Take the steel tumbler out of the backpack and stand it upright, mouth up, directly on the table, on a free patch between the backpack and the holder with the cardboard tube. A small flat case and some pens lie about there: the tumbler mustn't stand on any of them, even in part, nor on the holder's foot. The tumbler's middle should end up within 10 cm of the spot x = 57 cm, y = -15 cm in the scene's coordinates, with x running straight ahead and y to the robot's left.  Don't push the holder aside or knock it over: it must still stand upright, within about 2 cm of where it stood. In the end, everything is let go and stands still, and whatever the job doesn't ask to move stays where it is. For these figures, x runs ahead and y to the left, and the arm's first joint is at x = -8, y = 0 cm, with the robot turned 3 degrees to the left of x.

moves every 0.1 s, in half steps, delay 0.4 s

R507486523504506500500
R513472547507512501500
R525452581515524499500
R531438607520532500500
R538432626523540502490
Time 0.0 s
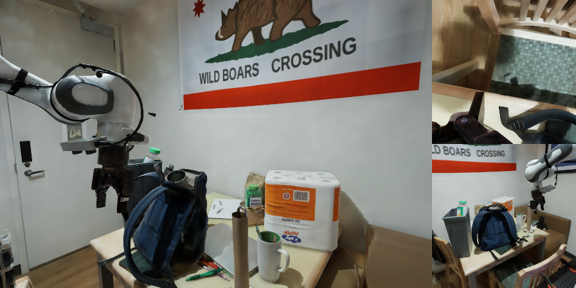C507 R431559374496598480416507553089e347463310

R540432636526546503490
R542436640529550504481
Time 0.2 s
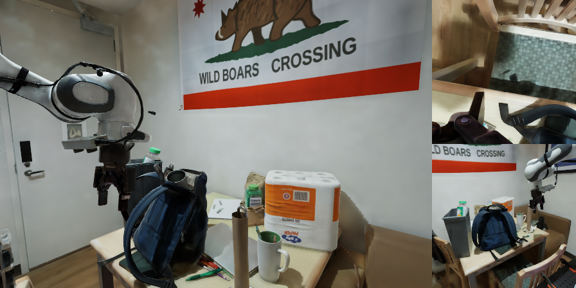C507 R432558375496598481417507555089e347463311

R542442640529552504490
R544452639530554503482
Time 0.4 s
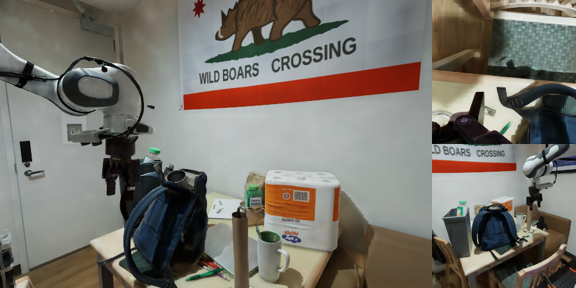C507 R434552384496599489422503562088e349463313

R544458641531554501491
R545466642531554501482
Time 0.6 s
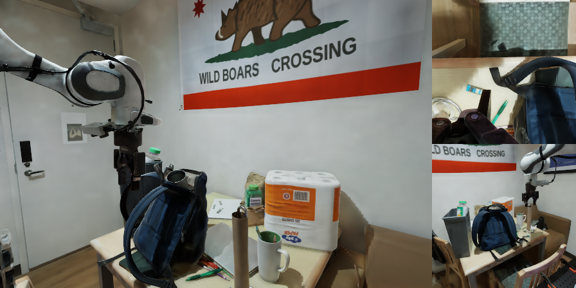C507 R437547393495600497429498571078e352463316

R546472644531552501490
R548484652532552502487
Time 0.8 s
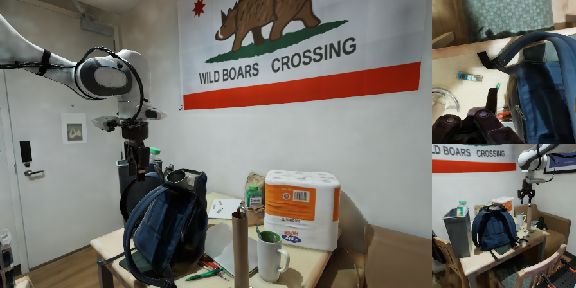C507 R439544400494600503436494577068e354463318

R549496658532552502500
R548514657530550503500
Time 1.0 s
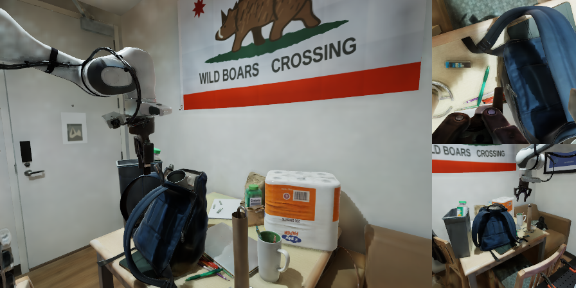C507 R442540412496599515450485585059e357464322

R547526655528546502500
R540534631521536503500
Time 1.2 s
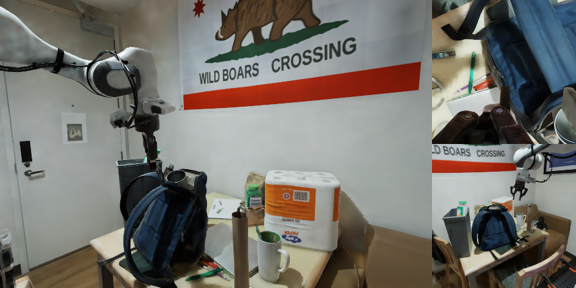C507 R445537422499597523461478590049e359465325

R535536612517528503500
R529528586511516504500
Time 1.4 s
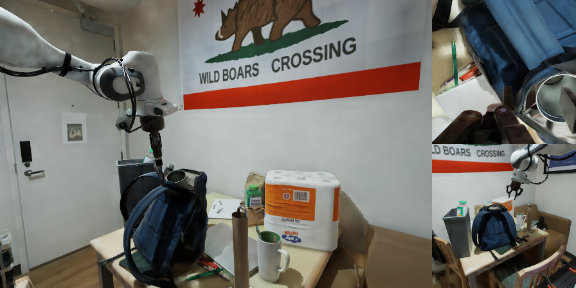C507 R449537433502595531473471592044e362466328

R525520568508510503500
R518508547505506502500
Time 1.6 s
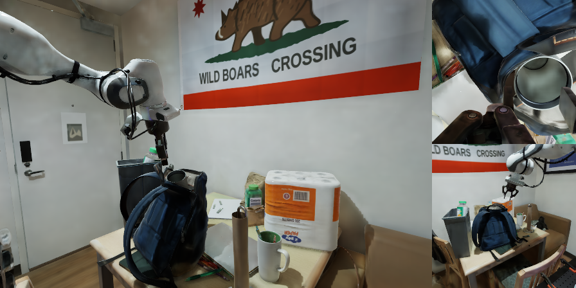C507 R451539443506593537483465592044e365468333

R513502532504504503500
R505498520
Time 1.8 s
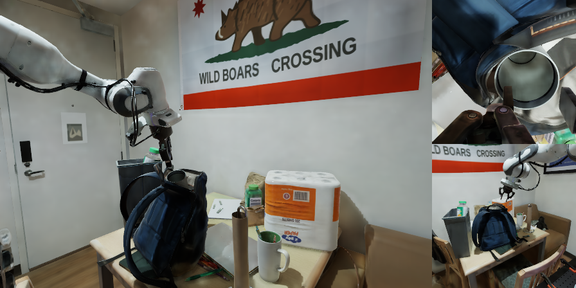C507 R453542451508592539488462592044e368470337

R502496514
R501496511
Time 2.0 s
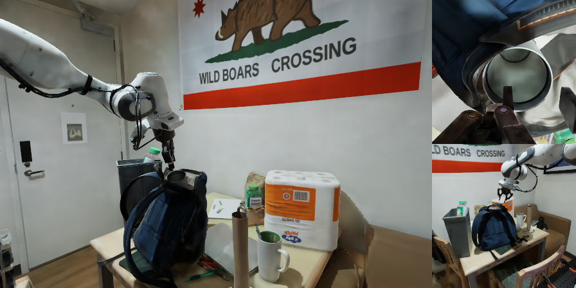C507 R454544454509591540490461591044e369472340

R501498511
R500500509
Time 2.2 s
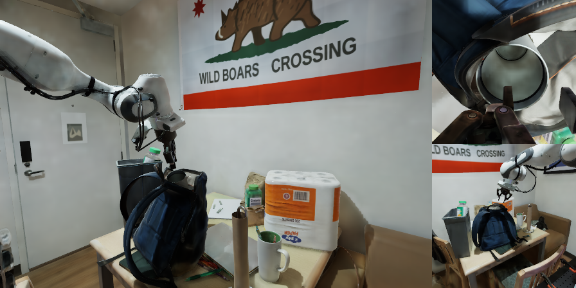C507 R456545456509591540490460591044e371473341

R498502505
hold
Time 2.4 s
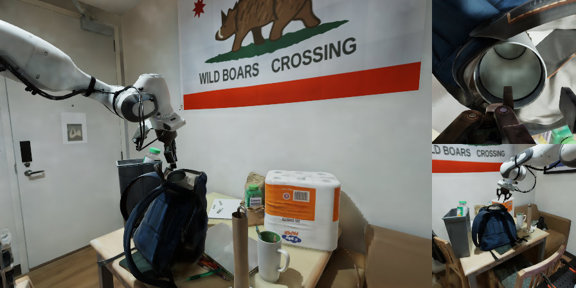C507 R456544457509591541491460591044e371473342

hold
hold
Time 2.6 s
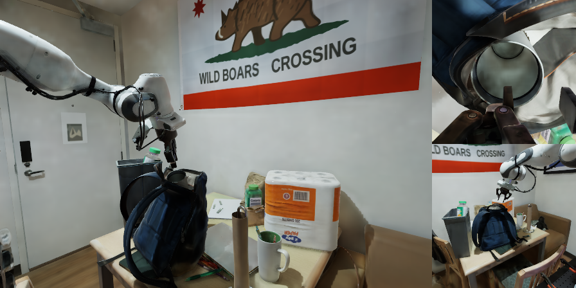C507 R456544457509591541491459591044e371473342

R498498496
R498498496
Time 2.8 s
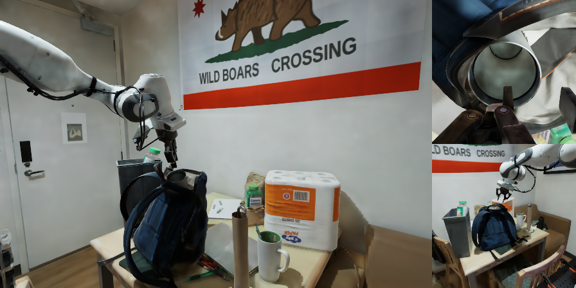C507 R456544458509591542492459591044e371473342

R498500496
R498500496
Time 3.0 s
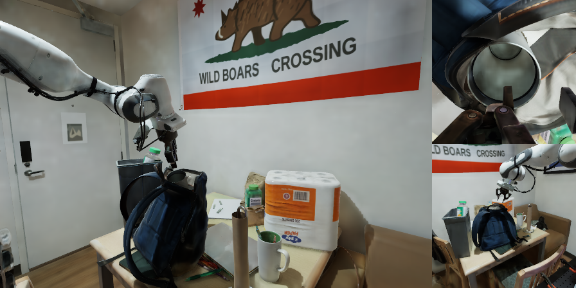C507 R456544458509591542492459591044e371474342

hold
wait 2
R499520516501500502500
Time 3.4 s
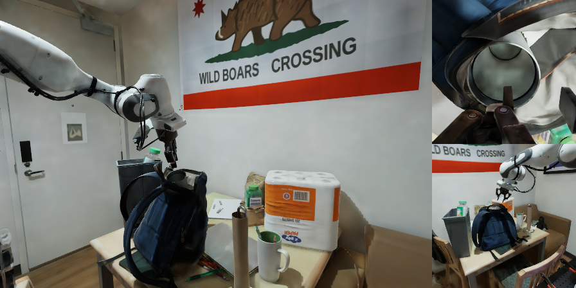C507 R456544458509591542492459591044e371474342

R498536529504500503500
R498540534
R504544536
R510542535504500498500
R514536533
